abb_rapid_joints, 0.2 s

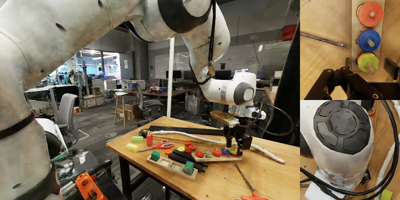R joints -14 55 4 -81 -5 132 26, 691 -136 39, -7 1 -100, 57 82 -3, 60. Camera 62 -303 398, 63 75 -21, 76 -65 -3
MoveAbsJ [-14.3,55.2,4.2,-80.5,-5.1,132.1,26.2], vmax, fine, tool0;
g_MoveTo 60.1;

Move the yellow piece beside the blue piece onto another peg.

MoveAbsJ [-14.5,55.1,4.5,-80.8,-4.8,132.5,26.1], vmax, fine, tool0;
g_MoveTo 60.0;
